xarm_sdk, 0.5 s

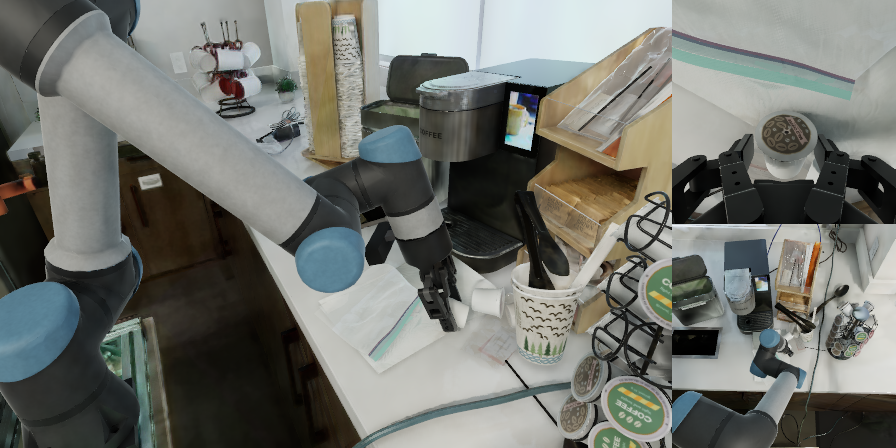R 561 -140 29, 24 -24 -94, 71 70 0, 55. Camera 208 -551 488, 34 81 -48, 90 -42 -8
arm.set_servo_cartesian([561.3, -140.4, 29.5, -180.0, 19.9, 134.5])
arm.set_gripper_position(547)

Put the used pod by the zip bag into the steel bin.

arm.set_servo_cartesian([561.4, -140.6, 29.4, -180.0, 19.9, 134.5])
arm.set_gripper_position(0)
